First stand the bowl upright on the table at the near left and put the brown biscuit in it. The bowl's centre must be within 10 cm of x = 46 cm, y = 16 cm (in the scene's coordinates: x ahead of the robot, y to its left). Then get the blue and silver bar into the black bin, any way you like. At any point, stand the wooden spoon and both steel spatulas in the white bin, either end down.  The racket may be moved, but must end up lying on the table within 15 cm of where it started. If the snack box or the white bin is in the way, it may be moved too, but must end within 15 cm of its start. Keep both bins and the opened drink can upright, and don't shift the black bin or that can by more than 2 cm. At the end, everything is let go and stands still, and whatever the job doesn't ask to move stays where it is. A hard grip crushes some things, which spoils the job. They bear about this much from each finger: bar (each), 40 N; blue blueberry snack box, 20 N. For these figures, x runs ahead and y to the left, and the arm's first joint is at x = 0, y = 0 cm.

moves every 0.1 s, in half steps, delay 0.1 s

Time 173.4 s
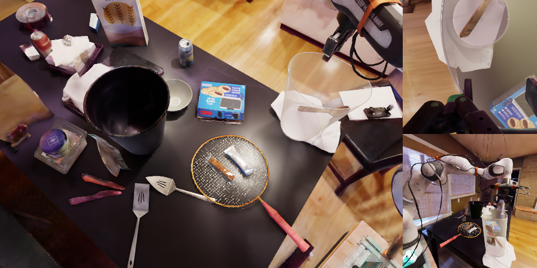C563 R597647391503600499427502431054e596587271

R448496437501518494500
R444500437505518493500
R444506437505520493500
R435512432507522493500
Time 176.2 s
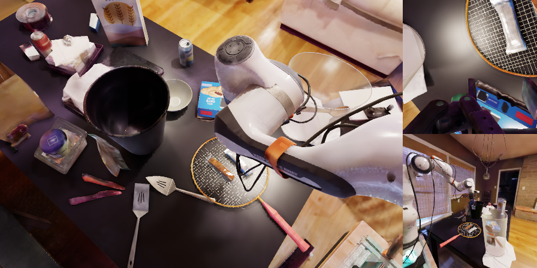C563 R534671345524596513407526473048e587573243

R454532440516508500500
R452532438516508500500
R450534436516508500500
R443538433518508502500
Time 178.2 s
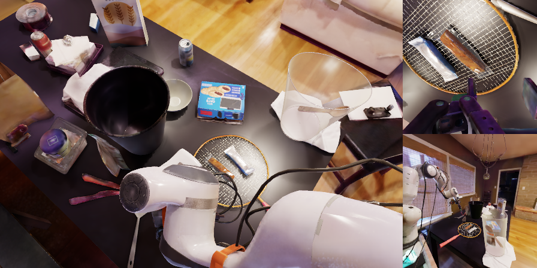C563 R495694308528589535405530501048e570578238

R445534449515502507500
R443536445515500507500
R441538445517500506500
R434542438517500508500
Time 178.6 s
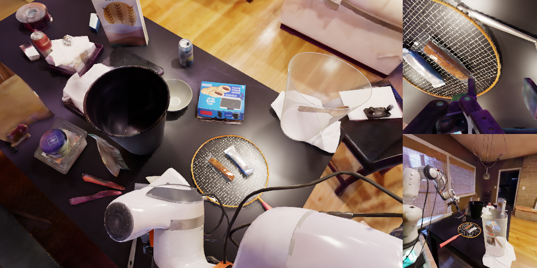C563 R487699301527588539404528504048e565580236

R447536447515500509500
R445538445515500509500
R442538443515498509500
R436542436517498510500
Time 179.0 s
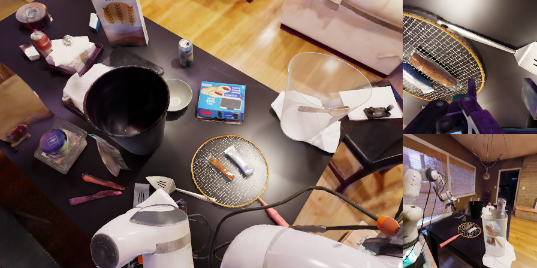C563 R479703294526586545403525507048e560583234

R447536445513498509500
R446538441515496511500
R444538441515496511500
R437542434517496512500
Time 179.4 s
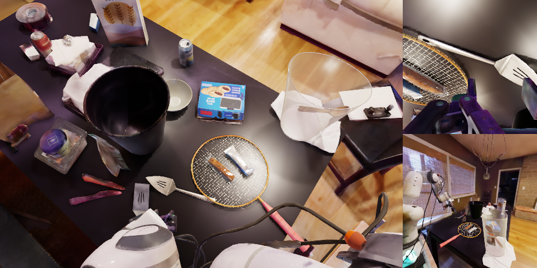C563 R472708286523583550403521509048e554587232

R448536443513496511500
R446538439513494511500
R444538437515494513500
R439540431517494512500
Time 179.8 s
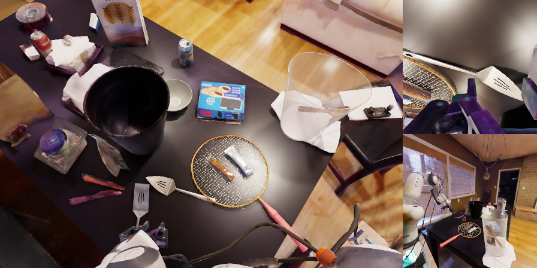C563 R464713278519581556402517509048e549591229

R450534440513494511500
R450538438513494511500
R448538439515494511500
R442538435517494512500
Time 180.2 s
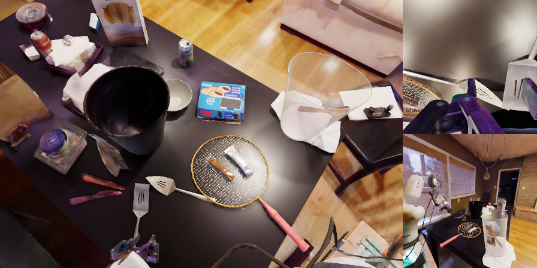C563 R457718270514578561401511508048e544596225

R453532444515496511500
R457530448515496509500
R462524455515496509500
R464520459515496507500
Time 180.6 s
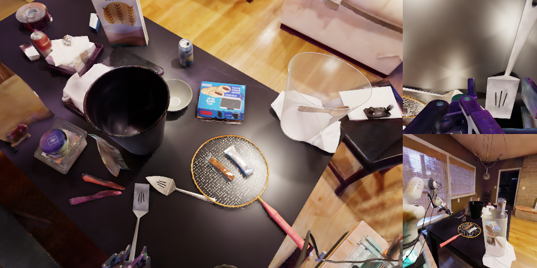C563 R450724262510575565400506507048e540602221

R468518463513496507500
R473516466511496507500
R482510476509496505500
R486506479508496503500
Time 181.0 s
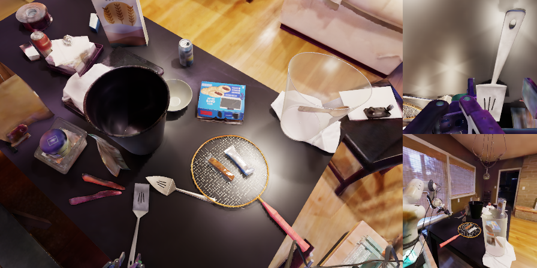C563 R446727258507573568400504507048e537606218

R486504481508496503500
R486504479509496505500
R486506477509496505500
R488508477508496503500
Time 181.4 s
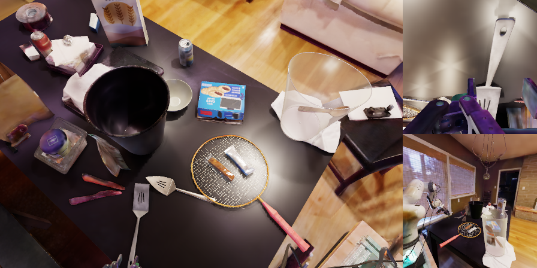C563 R444727256506572569400502507048e536609216

R490508477508496503500
R492504483508496503500
R495502486506496503500
R497500488506496503500
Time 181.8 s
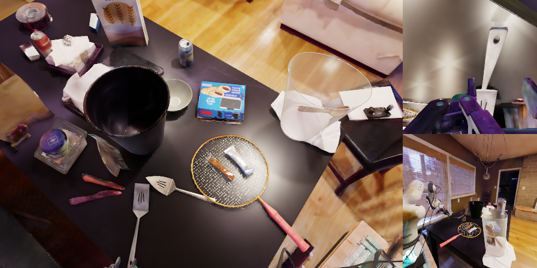C563 R442729255506571570400501506048e535610215

R499498490506496501500
R499498488506496501500
R501498488504496502500
R501498488
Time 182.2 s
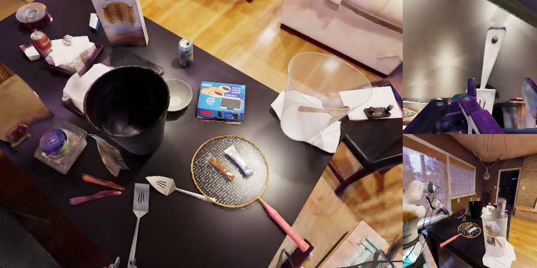C563 R442729254505570571400501506048e535611215

R503498492
R506500497
R506500501
R506500503
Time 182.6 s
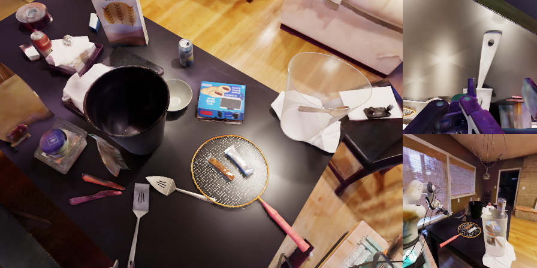C563 R441729253504569572400500505048e535611213

R506500501
R504500500
hold
hold
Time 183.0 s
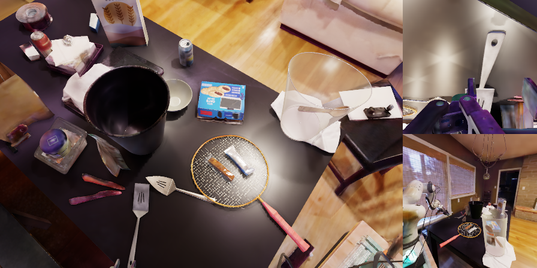C563 R442729253504569572400501505048e535611213

hold
hold
hold
hold
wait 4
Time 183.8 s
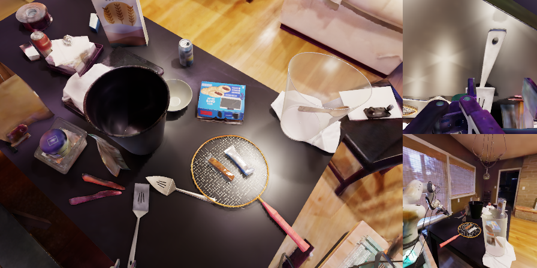C563 R442728253504569572400501505048e535610213

hold
hold
R500506504
R501510508
R501514510500502500500
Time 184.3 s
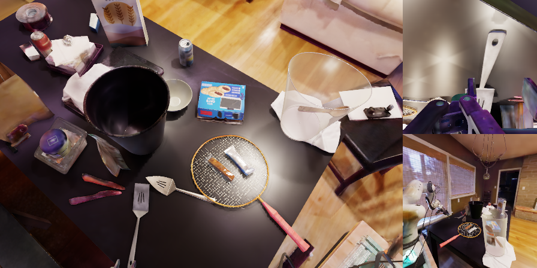C563 R442729253504570572400500505048e535610213

R501518512
R501520512
R499524514
R497526514502502500500
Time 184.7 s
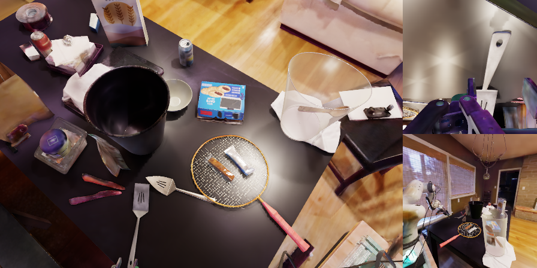C563 R443730255504570571400501505048e535610214

R495526513
R493526513
R491528511
R491530511
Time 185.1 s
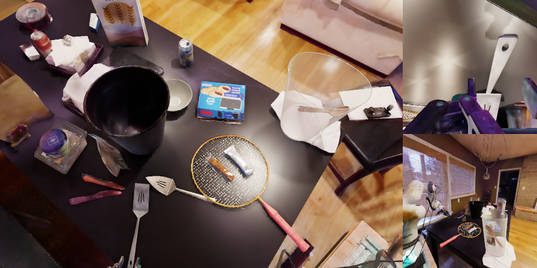C563 R444732256505570571400501506048e535611215

R489528511
R489528509
R487528509
R485528507
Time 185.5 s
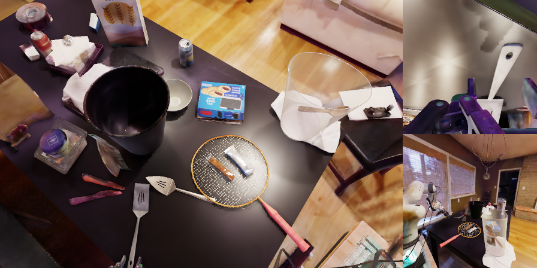C563 R445735256505570571400501506048e534612215

R485528507
R483528508
R481528508
R481528510
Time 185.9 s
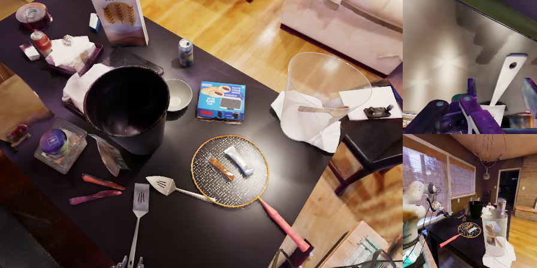C563 R446737256505570571400501506048e533613215

R481528510
R481528510
R479528508
R479528508
